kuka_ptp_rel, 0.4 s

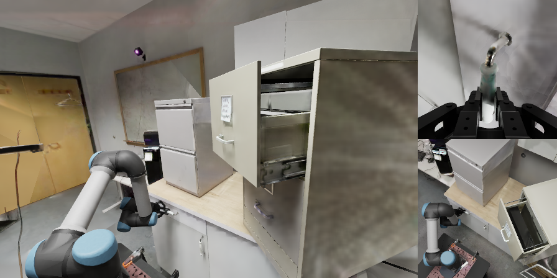R joints -146 -29 114 -207 -144 -57, 510 262 -80, 71 -50 -49, 57 0 82, 12. Camera -163 -590 669, 80 55 -23, 55 -83 -6

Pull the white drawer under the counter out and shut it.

PTP_REL {A1 0.01, A2 0.40, A3 -0.33, A4 -0.68, A5 -0.30, A6 -0.44}
GRIP(0.0)
